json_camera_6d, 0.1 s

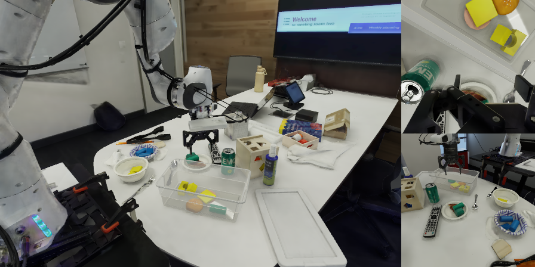R 1 78 909, 1 90 44, -98 11 -19, 80. Camera 631, -2 -90 -44
{"arm": {"position": [0.001, 0.078, 0.909], "rotation": [0.220, 0.430, -0.876, -0.975, 0.111, -0.191], "gripper": 0.080}}

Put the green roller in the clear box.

{"arm": {"position": [-0.009, 0.066, 0.960], "rotation": [0.354, 0.409, -0.841, -0.935, 0.177, -0.307], "gripper": 0.080}}
